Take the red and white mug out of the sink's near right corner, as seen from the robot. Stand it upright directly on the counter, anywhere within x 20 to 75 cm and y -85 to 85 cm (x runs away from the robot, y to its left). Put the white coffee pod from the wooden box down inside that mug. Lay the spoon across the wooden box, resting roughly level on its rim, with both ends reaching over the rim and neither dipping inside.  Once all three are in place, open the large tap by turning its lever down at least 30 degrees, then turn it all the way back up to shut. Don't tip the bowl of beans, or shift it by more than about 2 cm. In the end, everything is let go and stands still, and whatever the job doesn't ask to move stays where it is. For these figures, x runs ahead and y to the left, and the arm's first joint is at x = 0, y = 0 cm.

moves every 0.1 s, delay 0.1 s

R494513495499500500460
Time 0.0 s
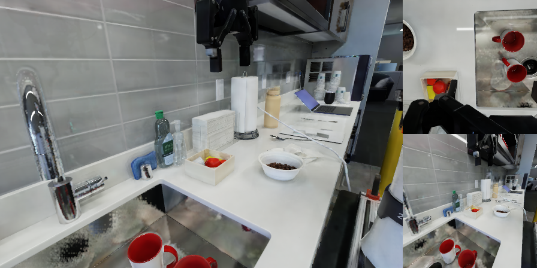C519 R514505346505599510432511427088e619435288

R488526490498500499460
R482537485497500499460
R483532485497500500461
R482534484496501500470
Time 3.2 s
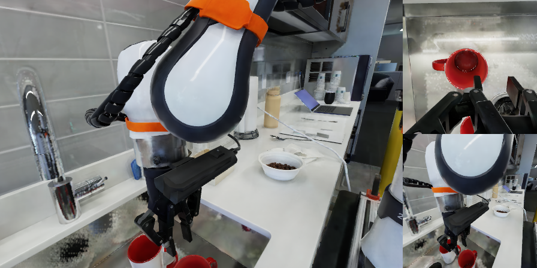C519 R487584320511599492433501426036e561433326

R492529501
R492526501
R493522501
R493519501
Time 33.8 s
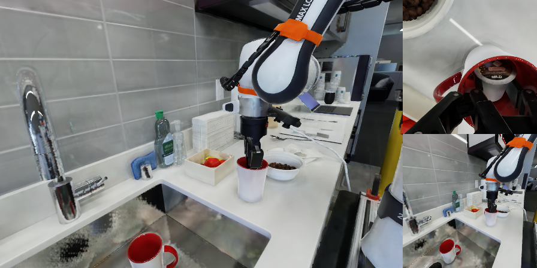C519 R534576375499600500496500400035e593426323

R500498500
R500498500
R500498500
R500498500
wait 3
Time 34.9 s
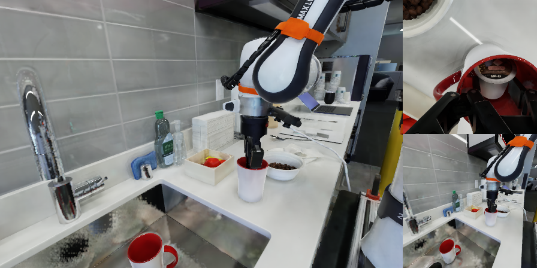C519 R534575375499600501496501400040e594426323

hold
hold
hold
hold
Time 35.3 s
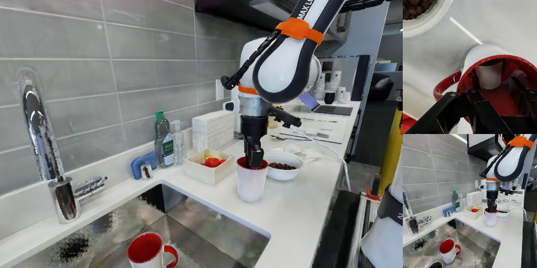C519 R534575375499600501496501400040e596426322

R501476500
R501453500
R508438514
R516431527501501501500
R526450538500502501500
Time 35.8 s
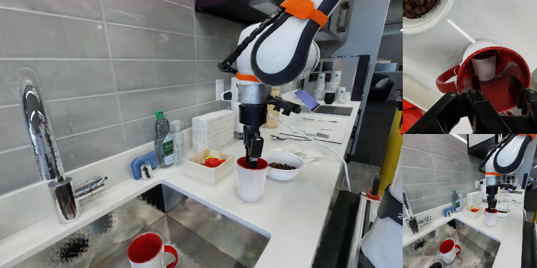C519 R534563377500600499496499400040e603426317

R532470543
R534489545498501500500
R527499535
R526502536498499497500
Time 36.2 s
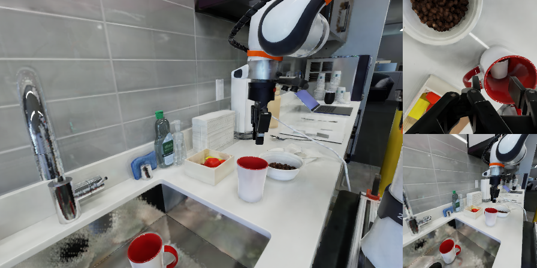C519 R542554387496600497493497400040e611428313

R526503540498499497500
R529504546498499497500
R525504540499500497500
R526504541498500497500
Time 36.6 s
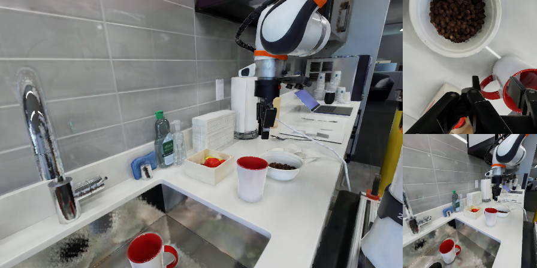C519 R549554396496600496494496400040e609427316

R526504541498500497500
R529504546497500497500
R523504538497500497500
R524504539497501498500
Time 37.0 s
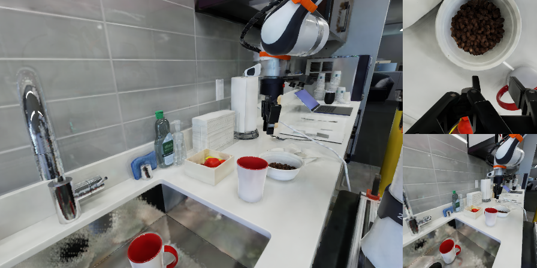C519 R556554406497600495493494400040e606427321

R524505541497501498500
R528505546496501498500
R524505538497500498500
R525505540497500498500
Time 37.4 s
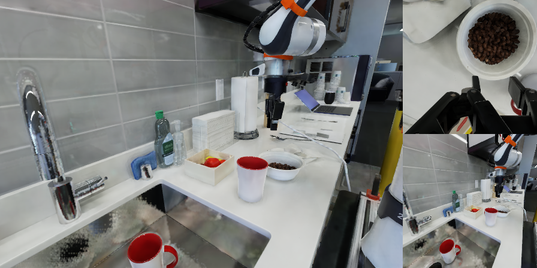C519 R562554416496600492492492401040e601427326

R525505542497500498500
R528504546497501498500
R524504540497501497500
R526505541497500497500
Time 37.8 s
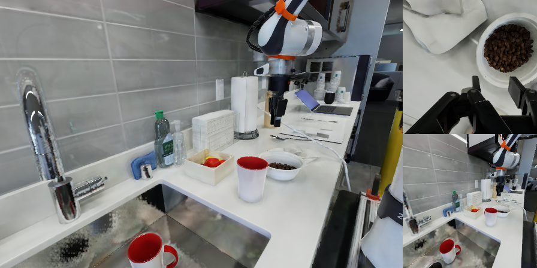C519 R568554425496599490492490401040e594427332

R526506543497500497500
R530505547497500498500
R525506540497500497500
R527506542497500497500
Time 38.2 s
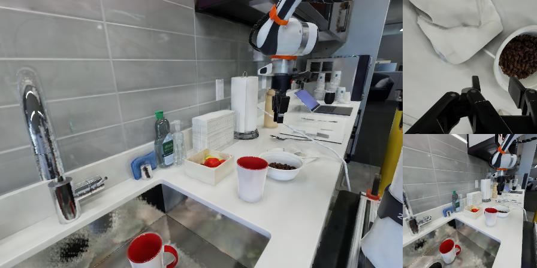C519 R575554435495599488491488401040e587429339

R527506543497500497500
R530506548497501498500
R525506540497500498500
R526507541497500498500
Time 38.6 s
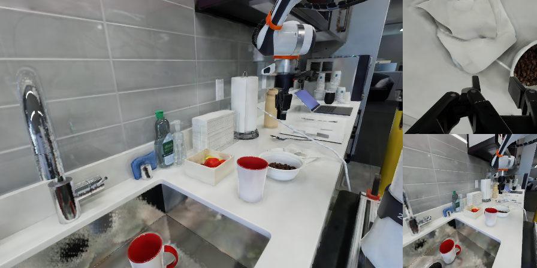C519 R582553444496599486490486402040e581433348

R525508543497500498500
R527507548497500498500
R523508540497500498500
R524509541497500498500
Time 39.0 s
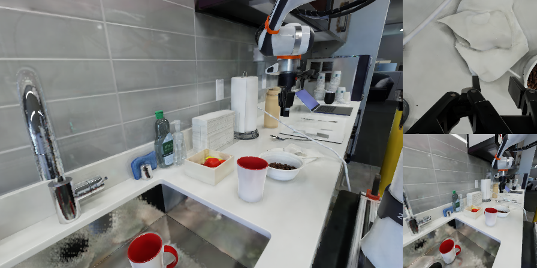C519 R589553454496599484489484402040e577438356

R524510543496500499500
R526509547496500499500
R522510540497500499500
R523511542497500499500
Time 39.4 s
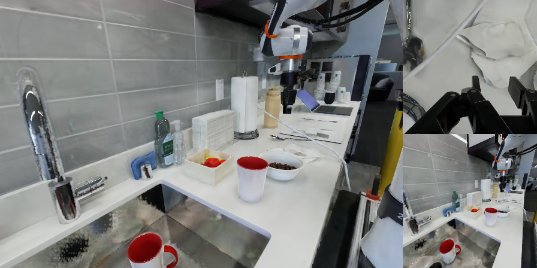C519 R595552464496598482488481402040e576445366

R524511543497500499500
R526510548497500499500
R522511540
R523512541497499500500
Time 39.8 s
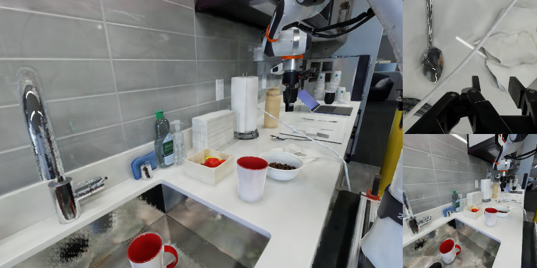C519 R602552473496598480487480403040e578453375

R523513543496499500500
R524512545497499500500
R522513541
R518522533498499500500
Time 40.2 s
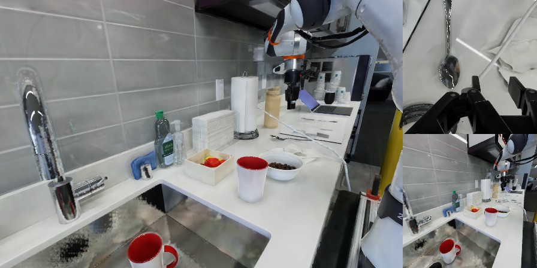C519 R608552483496597478487477403040e583463384

R513527526
R509529521
R507528518
R505525515
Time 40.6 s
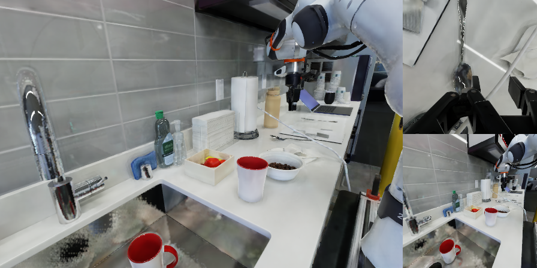C519 R611556488496597477487476404040e587472389

R504522513498500500500
R504520511
R505519511
R505520510
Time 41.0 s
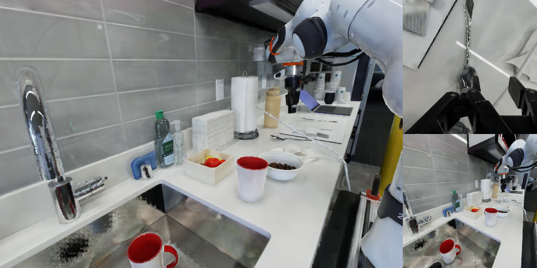C519 R612559490497597475489475404040e589478392

R504519509
R502517507
R501514506
R500513504
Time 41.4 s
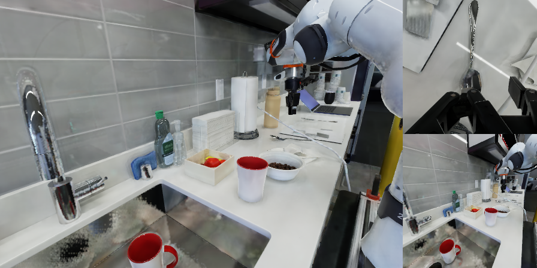C519 R613561491497597475489475404040e591481393

R500512504
R500512503
R500512503
R501511502
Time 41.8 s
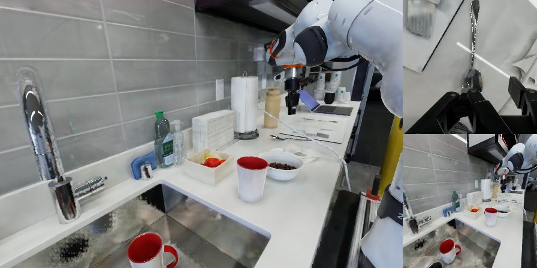C519 R613562492497597475488475404040e592482394

R501508502
R500504501
hold
R499497500
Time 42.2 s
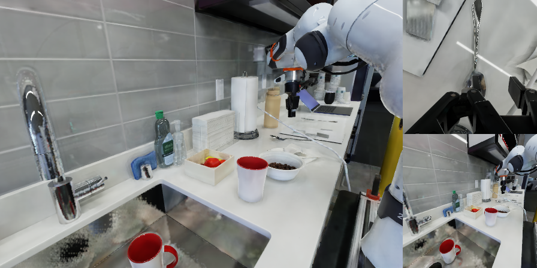C519 R614565492496597475487475404040e593485394

R499497500
R500498499
hold
hold
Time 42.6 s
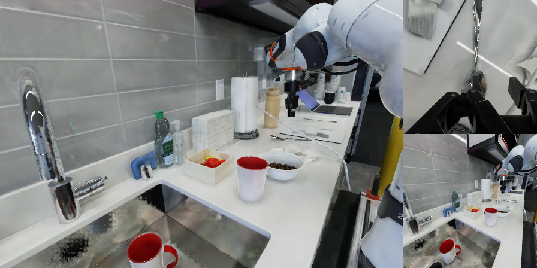C519 R613564492497597475487475404040e593485394

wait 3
R502515498502501500484
R503530498503503500484
R503535499504503500487
R501541497504503500500
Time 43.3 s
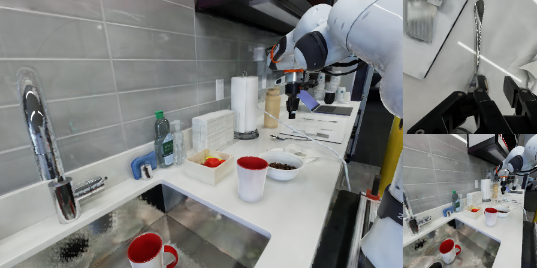C519 R615570492496597476485475404024e592485394

R499540496504502499500
R498538496504502499500
R498526497504501499500
R498522498504500499500
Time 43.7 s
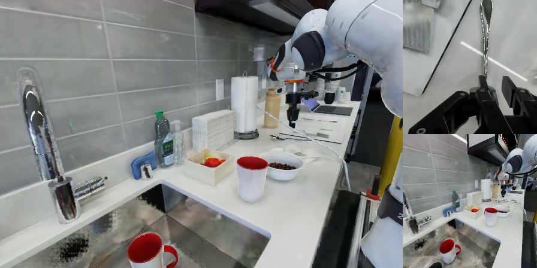C519 R615581491496597477483477404024e590485394

R498518498503500500500
R498517498
R498515499
R499514500503499500500
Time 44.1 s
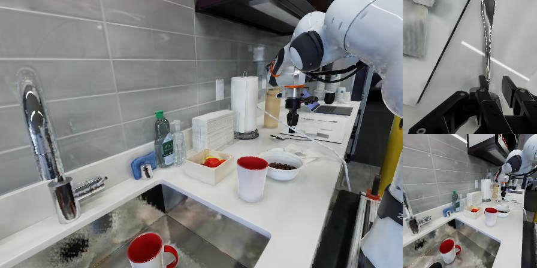C519 R615586489495597478482477404024e589485394

R499513501503498499500
R499513501503498499500
R499513501503498499500
R499513501503498499500
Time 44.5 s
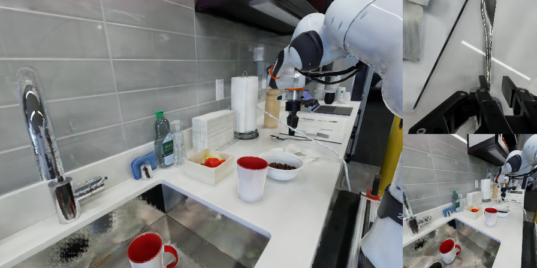C519 R614589488495597478481477404024e589485394

R500510502503498499500
R500508503503498499500
R500506504503498499500
R500505504503497499500
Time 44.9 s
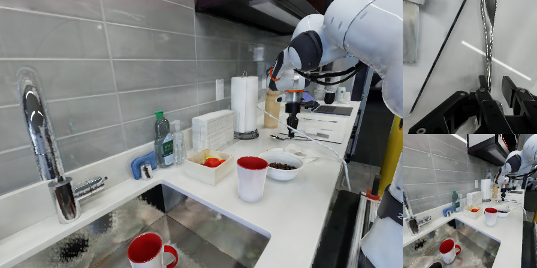C519 R614590488495597478481477404024e588485394

R500504504503497499500
R500504504503497499500
R500504502
R501502501
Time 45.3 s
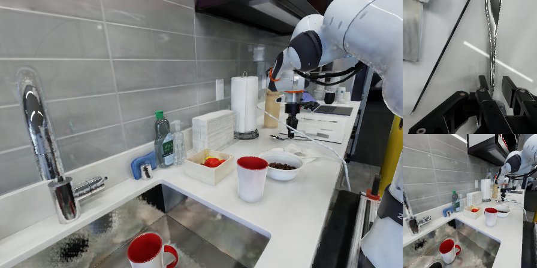C519 R614591489496598480482480404024e588485394

hold
R502498500
R501497500
R501497499
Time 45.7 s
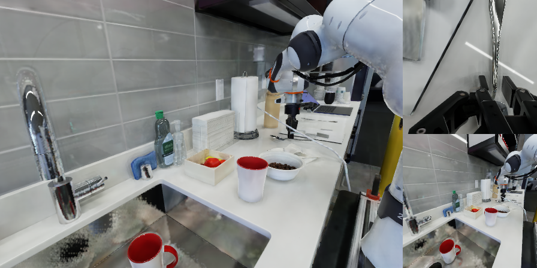C519 R614592489496598481483480403024e587485394

R501497499
R500498499
R499498499
R499498499
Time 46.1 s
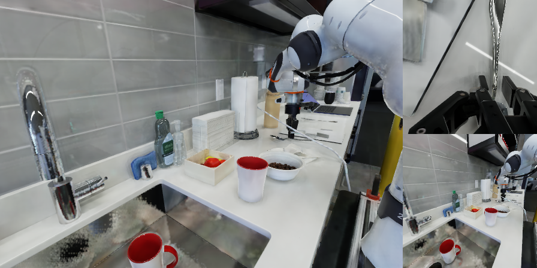C519 R614592489496598481483480403024e587485394

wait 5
R500502499
R500503499
R500505499
R500506499
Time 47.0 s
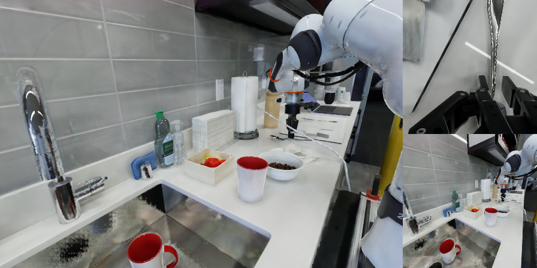C519 R614592489496598480483480403024e587484394

R499507500
R499507500
R499508501
R500508502
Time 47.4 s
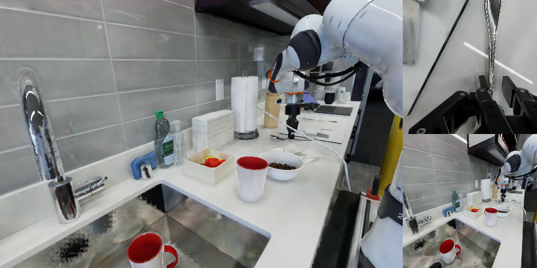C519 R614593488496598480483479404024e587484394

R500507503
R500500500500500500500
hold
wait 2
R500500500500500500476
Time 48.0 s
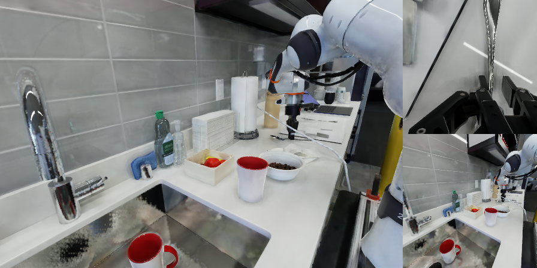C519 R614593487496598479483479404024e587484394

R500500500500500500476
R500501500500500500479
R500500500500500500488
R500500500500500500493
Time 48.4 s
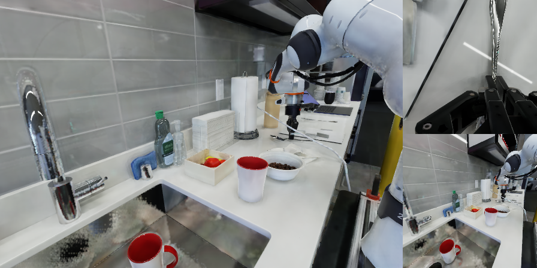C519 R614593487496598479483479404007e587484394

R500500500500500500493
R507485509500500500493
R515470517
R521454524
R526443526
R526435523
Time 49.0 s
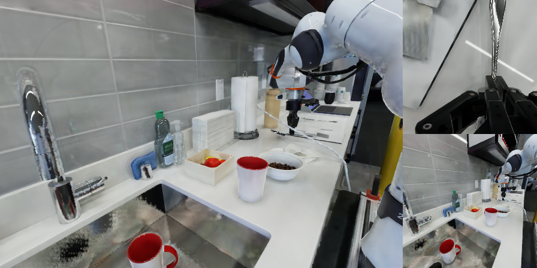C519 R617583492494598481483480403007e591484394

R522434519
R512435512499499497493e524512502
R503438506499498496493e515503500
R488457493499497496493
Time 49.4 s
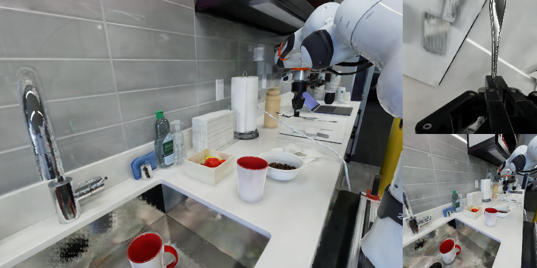C519 R622561496494598482485481403007e596483394

R476471481498496497493
R468483470497495498493
R463492464497494498493
R463497460498493498493
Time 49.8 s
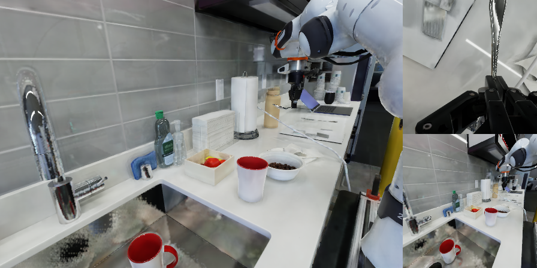C519 R613553493496598481489481402007e592474390

R465499458499493498493
R479499466499495498493
R480499466499495498493
R480498466500494498493
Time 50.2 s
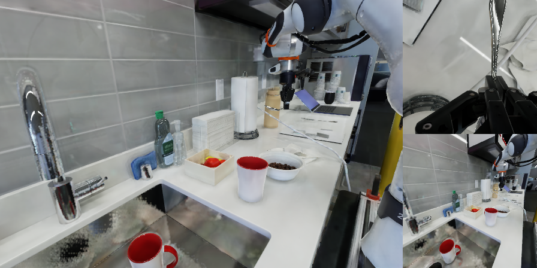C519 R601553484497598480495480402007e583462383

R476498465501493498493
R483497473501494498493
R481497473501493498493
R480497473501492497493
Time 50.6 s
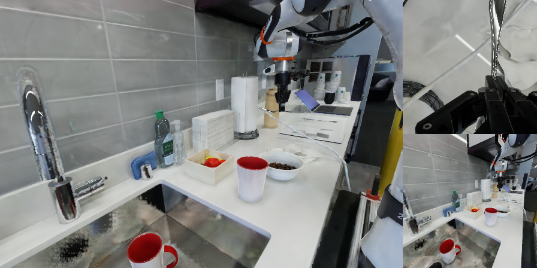C519 R592553476497598479501479402007e579454376

R477498471501491497493
R483497478502493497493
R481497478502491498493
R480498477502490498493
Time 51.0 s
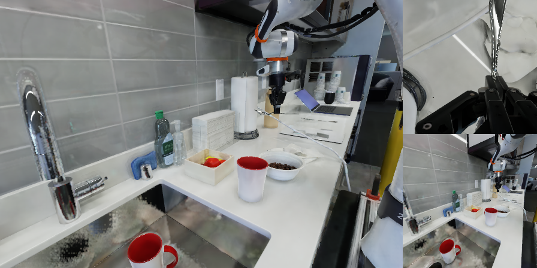C519 R584554468499598479509479403007e576449370

R476498474502488498493
R483498481502491498493
R480497480502490498493
R479498480503489498493
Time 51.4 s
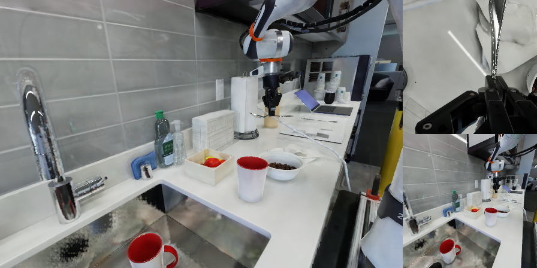C519 R575555460501598478519478404007e574444364

R474498477503487498493
R482497484503490498493
R480497483503489498493
R479497483503488498493
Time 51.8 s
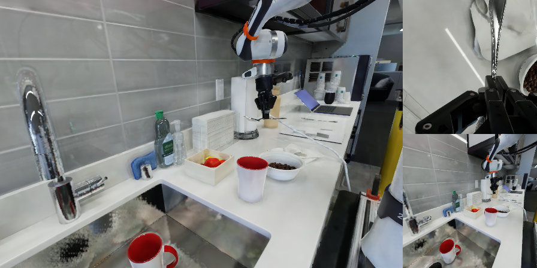C519 R567556453504598479529479407007e573440359

R475498480503487498493
R482497486503490498493
R480496486503490499493
R479496485503489499493
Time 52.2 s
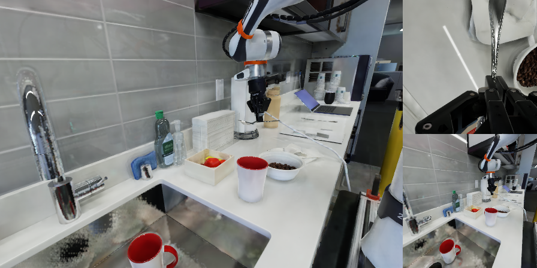C519 R558557445506598479540478411007e573438354

R474497482503487499493
R481496488503490498493
R479497488503490498493
R478497487504489499493
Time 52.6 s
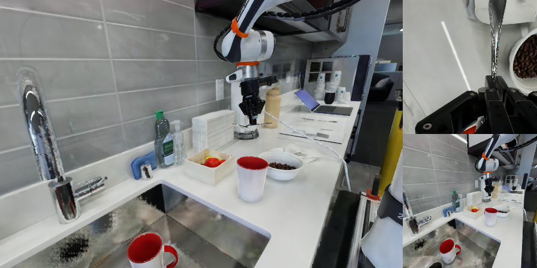C519 R549557438508598480550478416007e573436350

R474498484504488499493
R481497490504490499493
R479496489503490499493
R477496489503489499493
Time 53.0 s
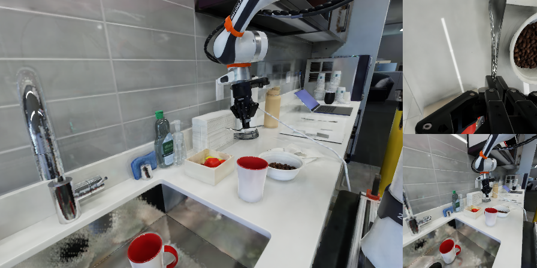C519 R541558430510598481559479422007e572434346

R473497486504487499493
R480497492504490499493
R478498491504491499493
R476499490503491499493
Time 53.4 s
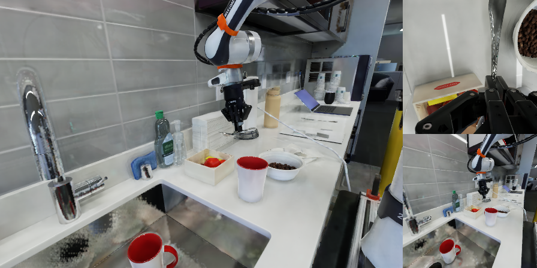C519 R532559423512598482567479429007e572434344

R472500487504490499493
R478499493504492499493
R477501492504494499493
R475503492504495499493
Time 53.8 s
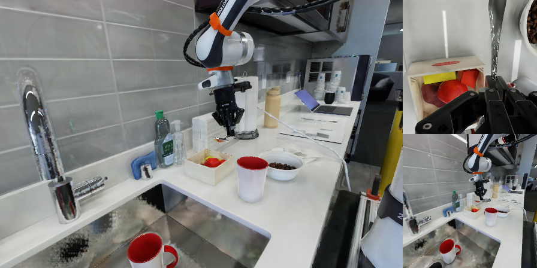C519 R524561416514598483574479436007e570433342

R473505490504496499493
R477504495504498499493
R479505497504499499493
R482505501504501499493
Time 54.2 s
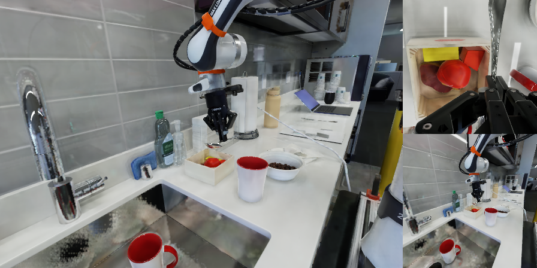C519 R517563409514598484577479440007e569433340

R484506503504502499493
R485506505503502499493
R486507506503502499493
R487506508503502499493
